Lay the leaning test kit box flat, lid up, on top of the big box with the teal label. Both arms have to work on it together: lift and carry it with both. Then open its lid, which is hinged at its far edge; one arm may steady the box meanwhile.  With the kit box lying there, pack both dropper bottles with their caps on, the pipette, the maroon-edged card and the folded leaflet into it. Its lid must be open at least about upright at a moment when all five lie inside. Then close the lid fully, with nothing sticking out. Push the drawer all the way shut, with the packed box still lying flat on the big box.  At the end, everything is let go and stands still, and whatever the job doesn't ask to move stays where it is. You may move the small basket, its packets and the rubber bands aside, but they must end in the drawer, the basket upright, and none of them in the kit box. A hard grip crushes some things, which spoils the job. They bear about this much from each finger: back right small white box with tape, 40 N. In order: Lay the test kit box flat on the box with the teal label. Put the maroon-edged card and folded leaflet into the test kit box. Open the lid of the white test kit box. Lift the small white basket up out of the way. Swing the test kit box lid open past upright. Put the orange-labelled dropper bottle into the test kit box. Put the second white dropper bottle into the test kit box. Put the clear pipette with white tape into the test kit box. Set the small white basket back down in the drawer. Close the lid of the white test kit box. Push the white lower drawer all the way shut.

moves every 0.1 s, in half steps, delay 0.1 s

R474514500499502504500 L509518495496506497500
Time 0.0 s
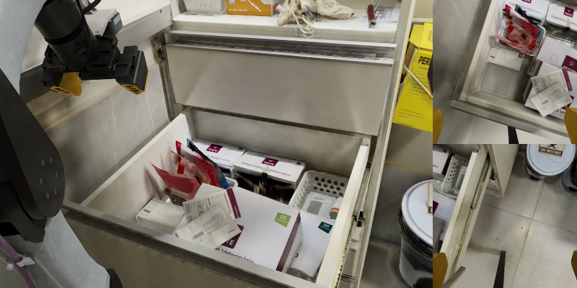C533 R591565372506589546599501486093 L455561392508586550599499485093

R445528497499504510500 L518536487493512493500
R425538496500506512500 L526552482488518489500
R443518496505508509500 L526534486494518489500
R448510501509512509500 L531520488500520486500
R446514503509514509500 L534522485502522486500
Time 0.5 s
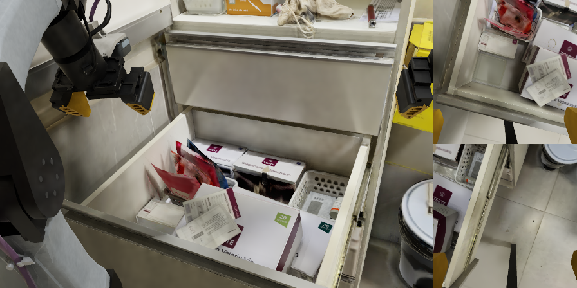C533 R579572371499590543599508486093 L458570389514590540598494480093

R428528502506514511500 L538534481500526484500
R448518503507514509500 L532524484502522486500
R452516504507516509500 L533520488502522484500
R448516507510516511500 L535522487502524484500
R430524503508514513500 L538534481500526482500
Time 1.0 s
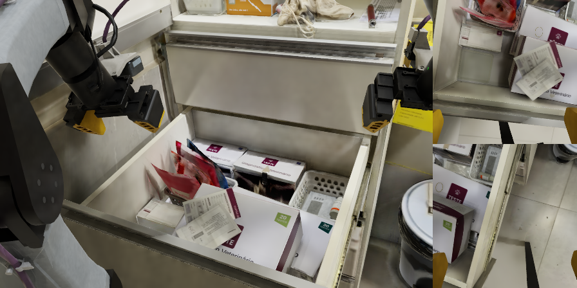C533 R567578370494591541598514483093 L462578387523591533595486472093

R448516505507514509500 L532524484500520484500
R450514507510516511500 L532522484500520484500
R446518507510518511500 L536522483502522484500
R430526503508516513500 L539536479497526480500
R448516507508514511500 L534526481500522484500
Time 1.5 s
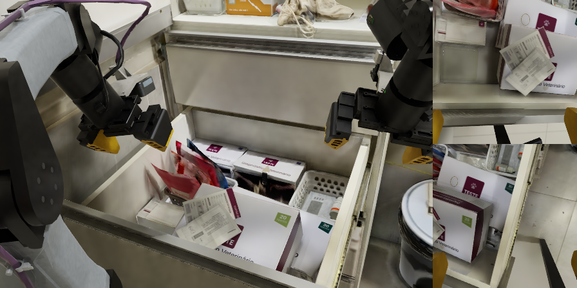C533 R553585369489591540596521480093 L466587384532591525591478464093

R449514511510516513500 L534524483500522482500
R445518511510518513500 L536528485498522482500
R426528508508514515500 L541540478495526478500
R447518509508514513500 L538530483496522482500
R447518513508516513500 L538534485493522481500
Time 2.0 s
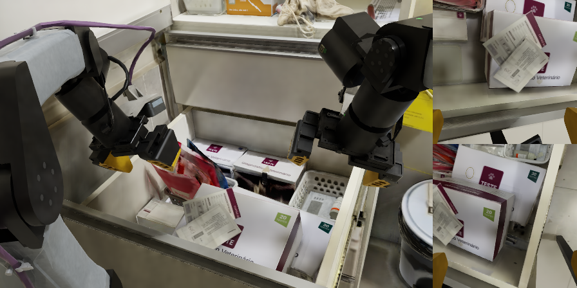C533 R540591368483590540593528477093 L470594381540590517585470456093

R442524516506516513500 L541538486493524481500
R425536512504514514500 L542550482489524479500
R443530514504514512500 L538538483491520481500
R444530516504514512500 L537536487494518483500
R442532516506516513500 L535538489496518482500
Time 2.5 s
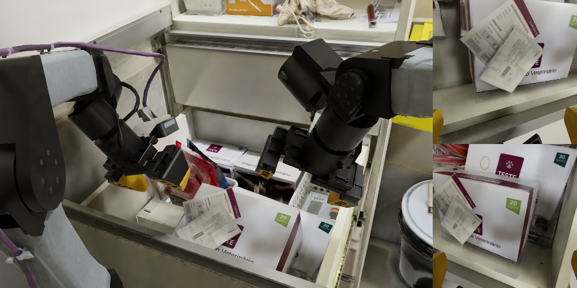C533 R528597367478589541590535473093 L474603378547588507578463450093

R427544514506514513500 L539550489494520483500
R445534513506512511500 L533538490494516485500
R466536521505512509500 L530534496496512484500
R484538528507512507500 L526532500500508486500
R487548526507508505500 L526538498498508486500
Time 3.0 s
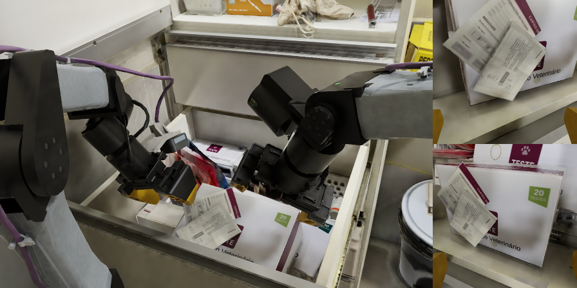C533 R518605368474587541586540469093 L477612379550586502573459446093

R491536521506506503500 L524528495498508488500
R495526521506506503500 L522520499498506488500
R497518523508504503500 L522516499499506490500
R501524520506504501500 L522518497497506490500
R504526516 L521518493495504491500
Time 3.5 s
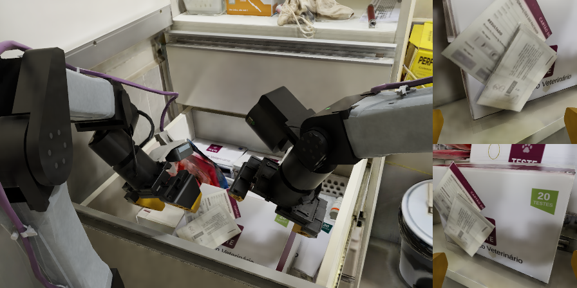C533 R516612369473587542585542468093 L478617380551586502572458444093

R506522517 L519516491495504491500
R504518516 L519516489495502491500
R504518516 L519516489495502491500
R504520514 L519516489495502491500
R504516512 L517510490493502491500
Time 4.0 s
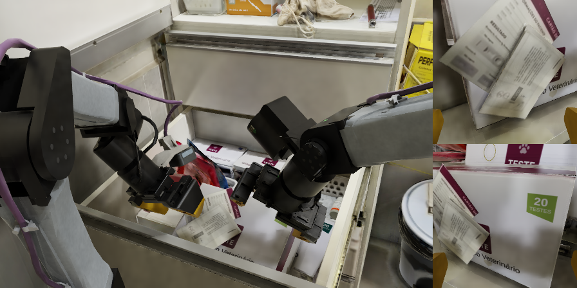C533 R517616371474586543584542467093 L479620381551586503571459443093

R503512510 L517506490493502491500
R501506508 L516502488492502489500
R503506506 L516500486493502491500
R503506506 L516500486493502491500
R503506506 L516500486493502491500
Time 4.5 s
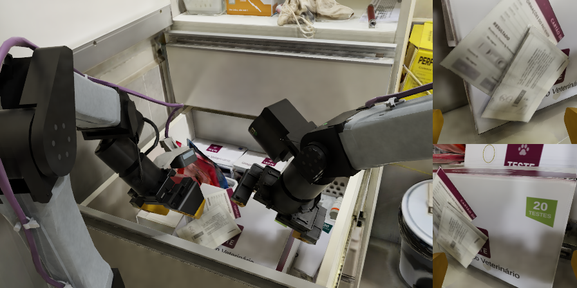C533 R517617372473586544584543466093 L479621381552586503571459443093

R503506506 L514500486493500491500
R503504504 L508500487493500493500
L505500489496500497500
L503500494
L501500494
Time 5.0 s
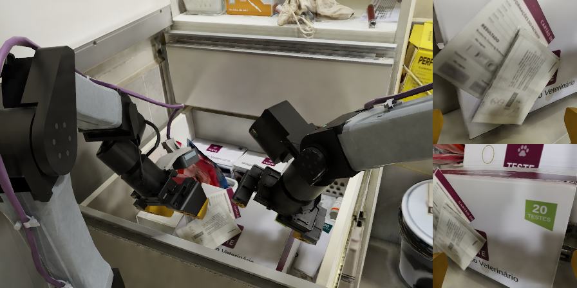C533 R517618372474586544584543467093 L481621380555583501569455443093

L499500494
L499500494
L497500494
L497500494
L497500496
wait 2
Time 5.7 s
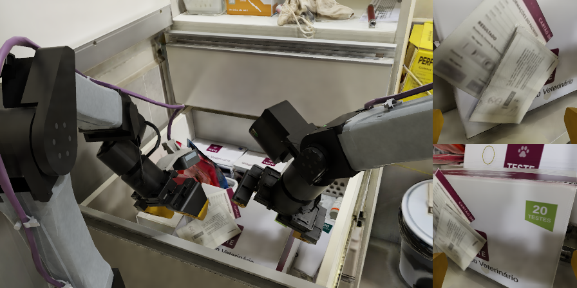C533 R517617372474586544584543467093 L481621380555583500569454443093

hold
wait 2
R503522508 L506524503498500500500
R508544517 L513548506496500501500
R505554520 L517560510
R497548521 L521556521
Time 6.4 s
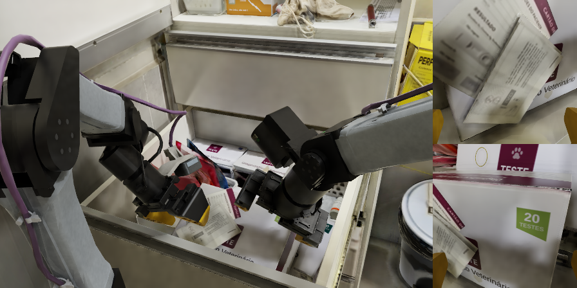C533 R519622373476587543585540465093 L482626377555583495569452446093

R477518521505496507500 L522530525510500501500
R467500523505496509500 L527514521512500500500
R464492521505496509500 L528504512512500498500
R460488519503496508500 L529502506510500499500
R464480519503498508500 L523498509510498497500
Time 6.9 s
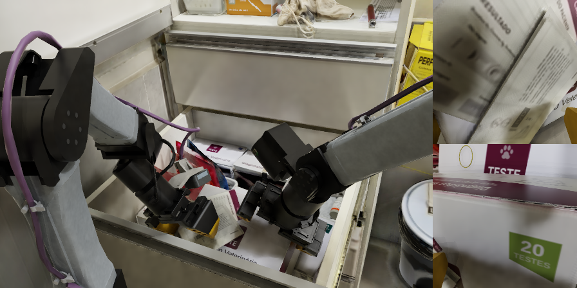C533 R519630375478588543585539464093 L485632377553584494570452446093

R464474519506496511500 L519492509509500495500
R464456519500500516500 L519470509504504497500
R466440519497502521500 L519448509496508501500
R467426523489504526500 L520430515491510505500
R467418523488504530500 L521418523489510508500
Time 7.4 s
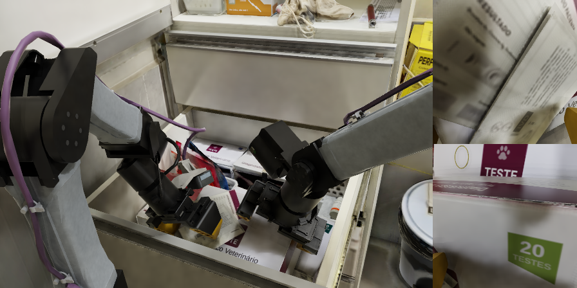C533 R520629376480589540585536462093 L486630378550586493572454447093

R470426534484504532500 L525434535483510508500
R475440542480504533500 L525454539475510511500
R479460551480502533500 L529474549475510511500
R479474555482500531500 L529480553477508509500
R476484550484496530500 L529490549483508508500
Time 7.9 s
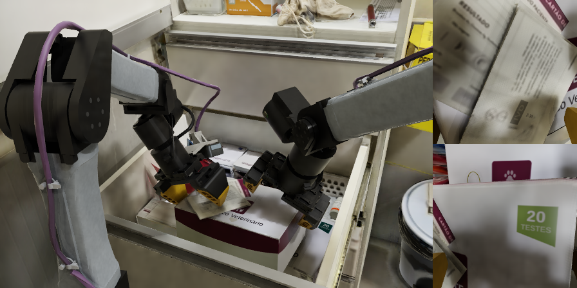C533 R523622386475591534577540451093 L489622389543589483572455448094

R476490548488494528500 L527500547485508508500
R472500532491492523500 L520514532489506506500
R469510522497490521500 L517526520492504503500
R468516514500490516500 L513534508
R468518514504492516500 L513538508
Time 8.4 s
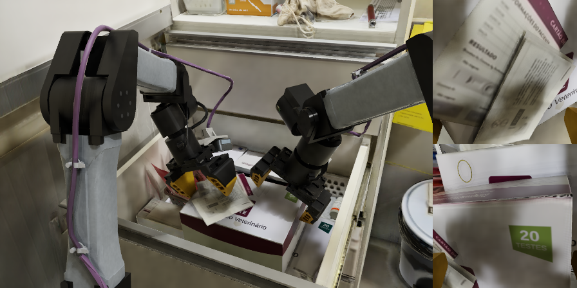C533 R525627392469592526573540445093 L492625396538589474573454450094

R467510512504492516500 L513530510
R467502510504492516500 L515524508
R480494501504492516500 L504518514
R493492493504494516500 L491514521
R500486486504494514500 L484510528
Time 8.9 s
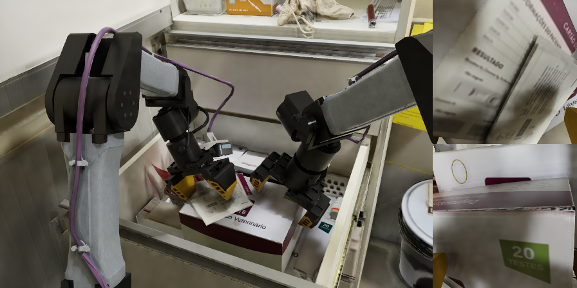C533 R525630393468591526573541446093 L492627396537589473573454450094

R507474481504494512500 L478500533503504496500
R506466481501494508500 L480482533505504495500
R502458484501496508500 L485472524506504497500
R492432485501494508500 L494448513
R490412483499494508500 L495426509
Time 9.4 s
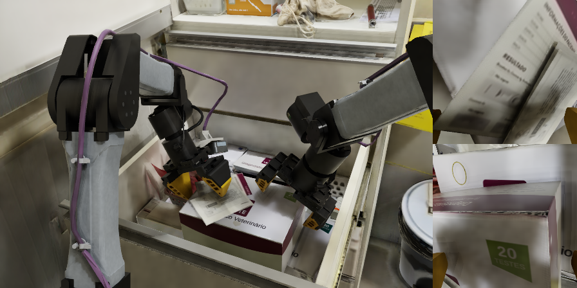C533 R527629392466590528573544447093 L489627399538588473573453450094

R492406473494494503460 L499418506508512503500
R493408463492494497460 L504422499515518506500
R499440434482494486460 L507444489522528513500
R504466411477492477460 L513456488529536518500
R506486394472492470460 L515468492535542521500
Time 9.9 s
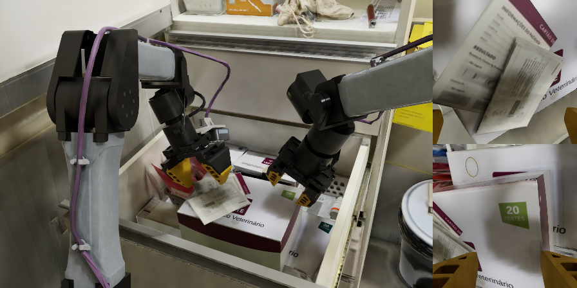C533 R527619389468591525575541447034 L491619399534590473571456445094

R514492391469494464475 L511480494535542523500
R520492394471498464493 L506490499536540525500
R523490402473502465500 L505494507537536523500
R522484420480504472500 L502492518537530517500
R523484428483504476500 L501488522536526513500
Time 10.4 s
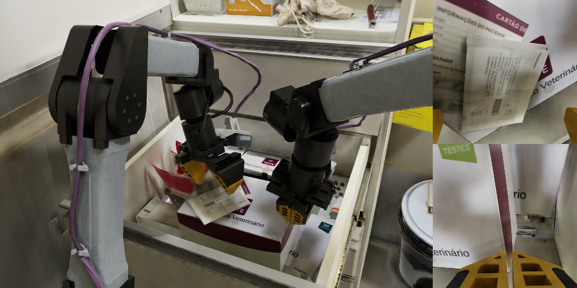C533 R528622373487599510584516448000 L495618394517596477561471426094

R521484435483504478500 L502486526534524512500
R519486435483504480500 L503486524532522510500
R518486439483504482500 L505486524529520508500
R519486445486504484500 L503484522527518506500
R519486447486504486500 L501482524527516506500
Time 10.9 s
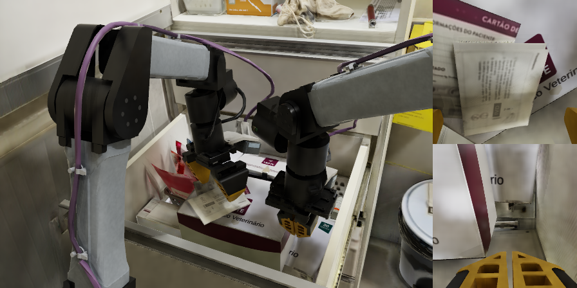C533 R529623366497600504585505448000 L496619393509598483554481418094

R516486453488504487500 L501482524525512505500
R515486460489502491500 L505482522527518506500
R515486464489502493500 L509484519531522508500
R516486466489502493500 L513484518534528512500
R516486466489502493500 L509482523531522508500
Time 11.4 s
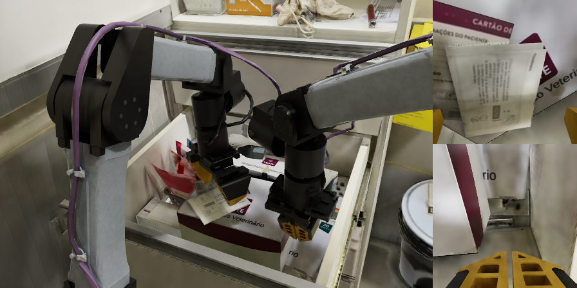C533 R529623364500600502585501448000 L497620391502599488546489412094

R516486466491502493500 L506480529527514504500
R512486470491502495500 L498480531524508501500
R509488477493502495500 L498480529522506501500
R508496483494502497500 L500480526520506499500
R505500489 L502478528520506499500
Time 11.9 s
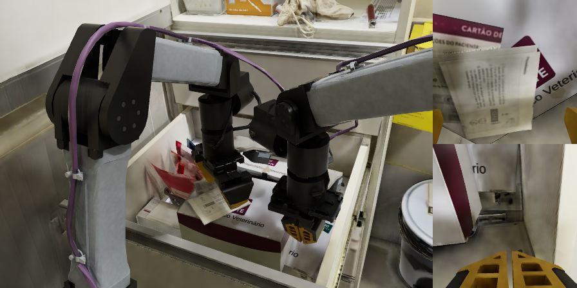C533 R531621361502600499585498447000 L498620392500600492543493410094

L501482524516506500500
L502488516512504500500
L503494510506502499500
L503498506
hold
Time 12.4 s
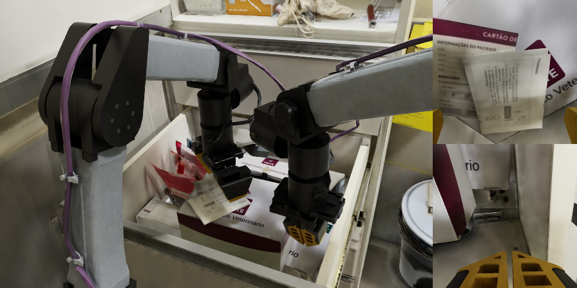C533 R531621360503600498584496446000 L498617395500600500541500409094

hold
hold
L502512498500496500500
L501524494502490500500
L501538490502486500500
L498544488502482500500
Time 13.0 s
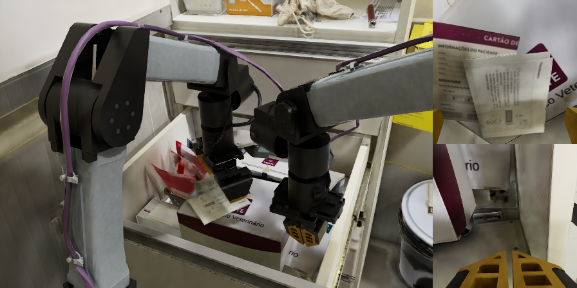C533 R531621360503600498584496446000 L498619395501600501541500409094

L499540496502484498500
L502536502504486497500
L503528506502490498500
L503524504502490498500
L502518502500492500500
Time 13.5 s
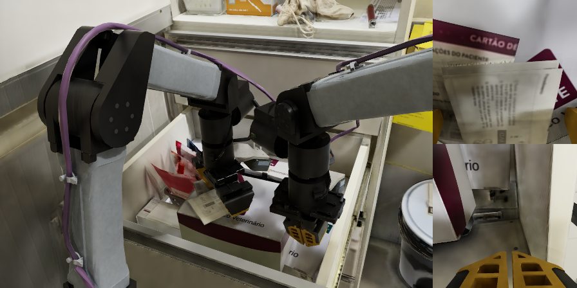C533 R532621360503600498584496446000 L498625393501600502545501411094

L500516498498492500500
L497516496496492501489
L497514496496494501489
L497514494496494501472
L497512492494494501478
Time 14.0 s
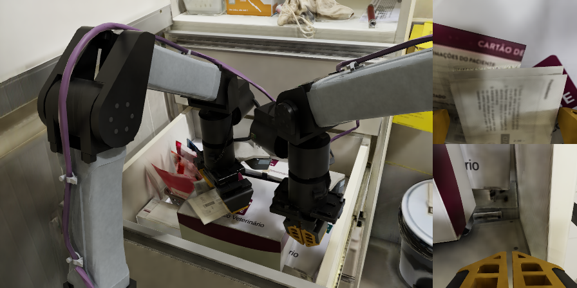C533 R531621359503600498584496446000 L498625395502600504546503411079

L497512490494494501486
L497510490494494501487
L497510490494494501487
L497508490494494501490
L497490492494496501490
L497472494494498501490
L499468510494510503490
L501466524494520503490
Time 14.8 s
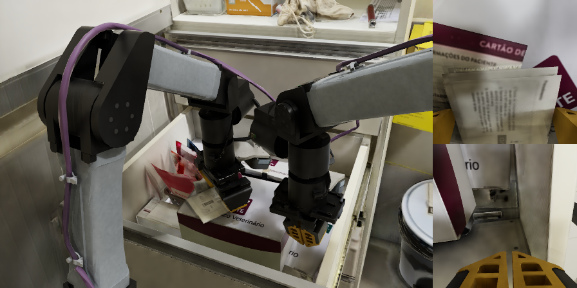C533 R531621359503600497584496446000 L498624395501600504546503411075

L500476530494526503490
L492498513491522505490
L485514506485520508490
L482518504483518508490
L487514512487516508490
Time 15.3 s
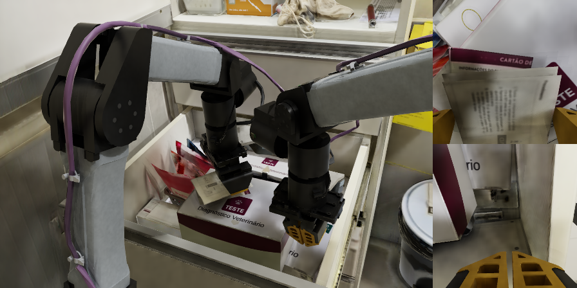C533 R531621360503600498584497446000 L501619400503600507534506406075

L490512513489516506490
L490510513489516506490
L488510514487516506490
L485512512487512506490
L484516504487508506490
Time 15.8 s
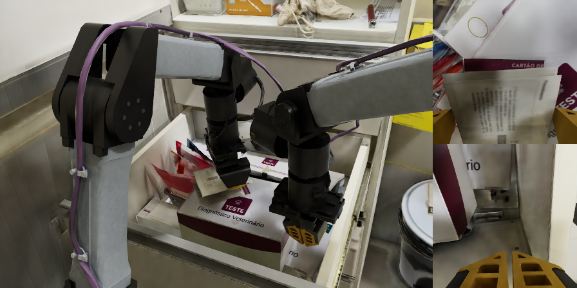C533 R531621360503600498584497446000 L502618404503600507524506403075

L485516496487504506490
L487516494487502506490
L487516494487502506490
L487516496487500506490
L487514496488500504490
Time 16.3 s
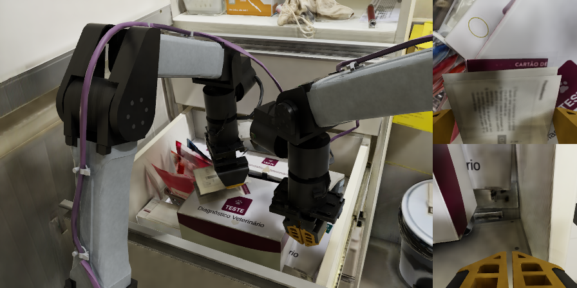C533 R531621360503600498584497446000 L501619405502600506521505402075

L491508495492500503490
L497502494
hold
hold
hold
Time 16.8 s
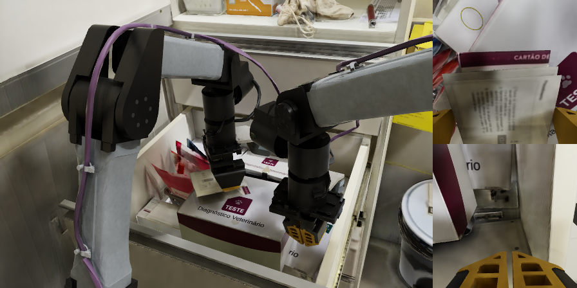C533 R531621360503600498584497446000 L499620404500600502521501402075

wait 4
L502514500500498498490
L502530498498494498490
L502532498500496498520
L504534497500496498520
L502530498500496498515
L502524502
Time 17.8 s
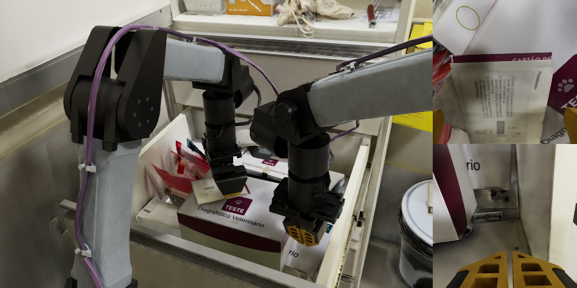C533 R531621360503600498584497446000 L499622404500600500521500402093

L502526500
L502530498
L502532498
L502532498
L502526500
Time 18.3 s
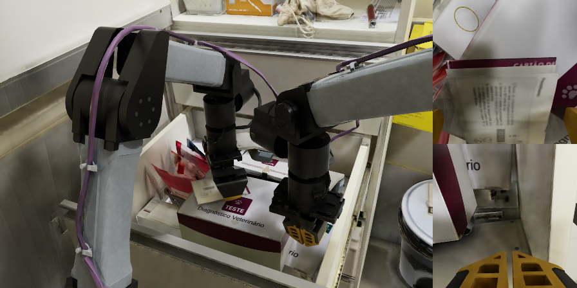C533 R531621360503600498584497446000 L499624404500600500521500402093

L502522500
L502518498502496500490
L502516498502496500490
L499516496502496500472
L498516498502496500477
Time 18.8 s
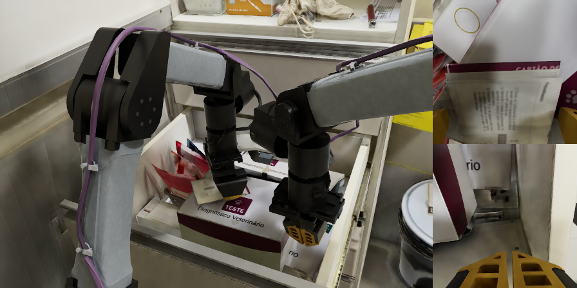C533 R531621360503600498584497446000 L500625404500600500521500402080

L498510498502496500486
L500510498502496500487
L500508498502496500487
L497506496
L495484495
L495460495
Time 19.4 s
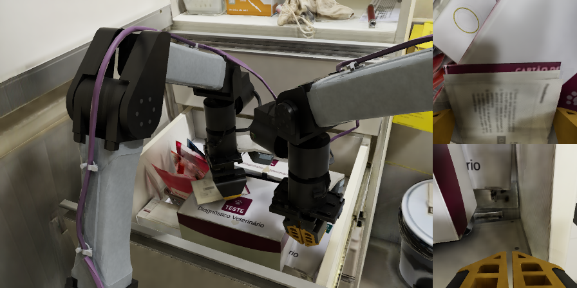C533 R531621360503600498584497446000 L499625404500600501522501402075

L477448495500484500490
L459438493502472500490
L438442490504458499490
L418448489506448499490
L409460482504444499490
L411474482504444501490
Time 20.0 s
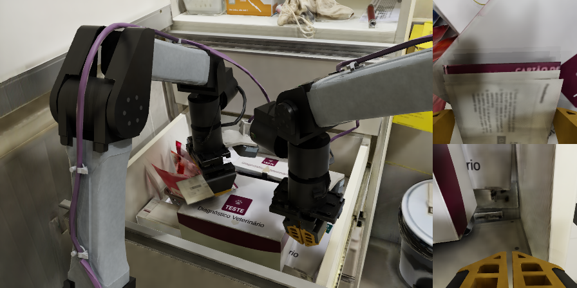C533 R531621360503600498584497446000 L491622403500600500540500408075

L416480487506444501490
L418480491508444501490
R499514508500494498500 L419476499512444500490
R498530516500488498500 L418476503514444502490
R497546523500482498500 L418480503516444502490
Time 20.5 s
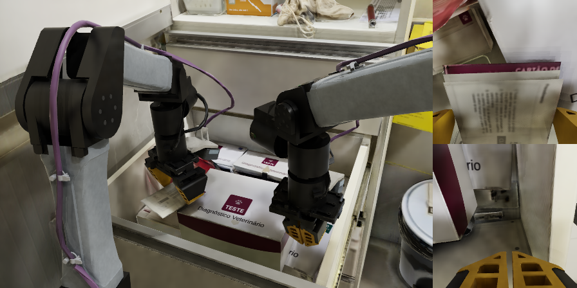C533 R531621360502600498585497447000 L473624399499600496570498428075

R497560525499478496500 L417486501515444504490
R499566520497482496500 L434504503515456504490
R500558516499488496500 L455518508515468504490
R502550514499492496500 L471522510515478504490
R502536512499494496500 L480506517515486504490
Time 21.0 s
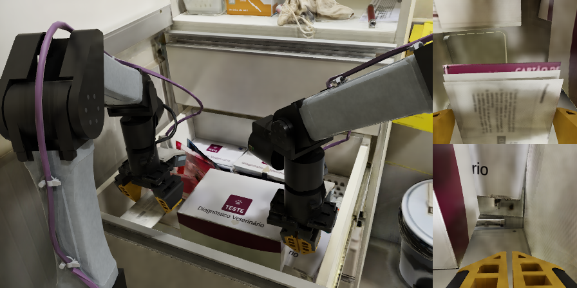C533 R530629362502600498589497454000 L461629396499600497587499451075

R503534510499496496500 L485504522515490504490
R505534507 L489506522513494504490
R507536505497496496500 L490512513511496505490
R507534505497496494500 L489512512507496505490
R507532505497498494500 L491512511507496505490
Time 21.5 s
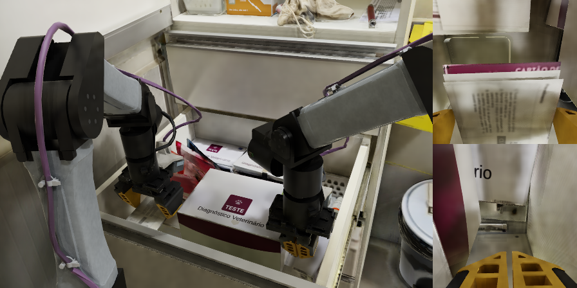C533 R530632363501600499590498456000 L461633397500600501589500454075

R506530503 L491512511507498505490
R506530501497498494500 L491516507505498505490
R506530501497498494500 L491516507
R506528501497498494500 L491510509
R506524501497498494500 L491504509
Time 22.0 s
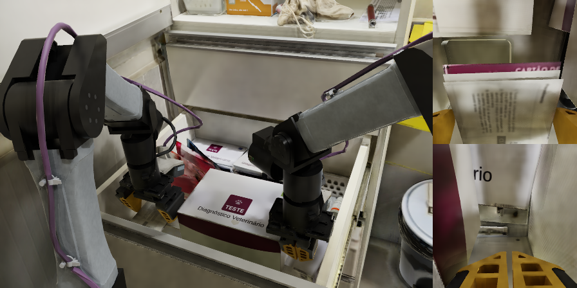C533 R529634363501600500590499456000 L461636397500600502589501455075

R508522501497498494500 L491500507
R508520501497498494500 L491498505
R508520501497498494500 L491498505
R508518501497498494500 L491498505
R508516501497498494500 L493498505
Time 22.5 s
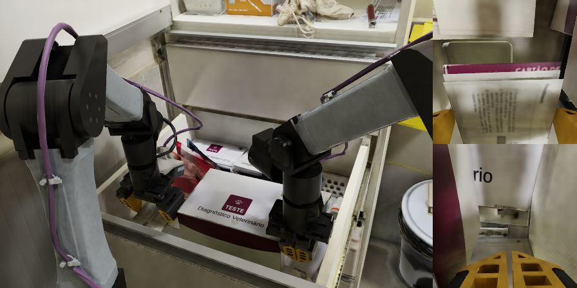C533 R529636363501600500590499456000 L460636397499600503589502455075

R506510501 L495498505
R504504501 L496498503
hold
hold
hold
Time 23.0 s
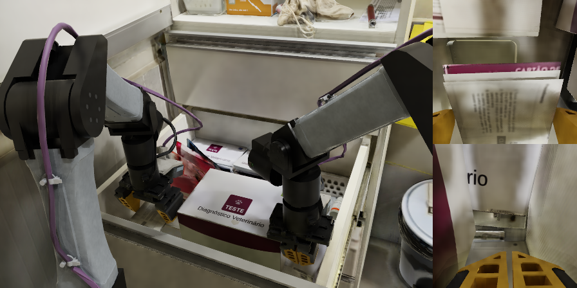C533 R530637363504600499590496457000 L460636398497600503589504455075

hold
R489500508 L507500495
R478498515 L515500488500498500490
R469496522 L521500479
R464490529 L525498474
R470486520 L522494481
R470486518505502505500 L522488485
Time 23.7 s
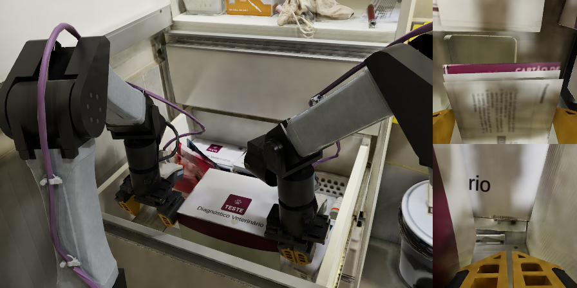C533 R530639365507600496590492457000 L459638396495600503591506458075

R470472518507502507500 L524476487501504496490
R468458520509502507500 L524464487501506494490
R467444523514502512500 L529454488498506486490
R463434525517502520500 L531448488495506478490
R462424529524502529500 L537442489492506469490
